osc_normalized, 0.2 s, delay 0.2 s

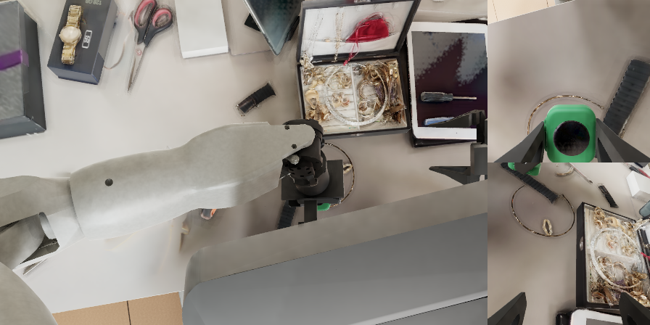R 283 -314 114, 33 76 -56, 92 -12 38, 74. L 247 -98 70, -28 -19 -94, 21 94 -25, 41. Camera 161 60 992, 19 -5 -98, -23 -97 0

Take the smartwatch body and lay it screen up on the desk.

[0.094, 0.138, 0.022, 0.131, -0.030, 0.121, -0.68, 0.085, 0.002, 0.040, -0.228, -0.044, -0.017, 1.00]
